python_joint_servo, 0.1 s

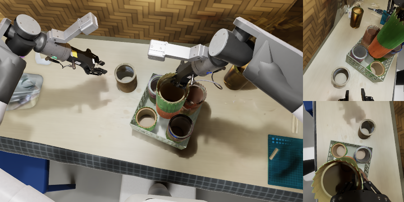R joints 129 22 -122 -86 83 45 47, 435 12 365, 6 36 -93, 99 -14 1, 10. L joints -106 63 108 -77 -51 30 -75, 478 265 312, 8 -59 -80, -93 -34 16, 30. Camera 173 61 1010, 27 3 -96, 10 -100 0
right.servo_j([2.243, 0.391, -2.128, -1.509, 1.450, 0.788, 0.818])
right.gripper.move(0.010)
left.servo_j([-1.850, 1.099, 1.881, -1.343, -0.897, 0.519, -1.306])
left.gripper.move(0.030)

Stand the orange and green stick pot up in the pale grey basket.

right.servo_j([2.236, 0.397, -2.133, -1.512, 1.445, 0.779, 0.814])
right.gripper.move(0.000)
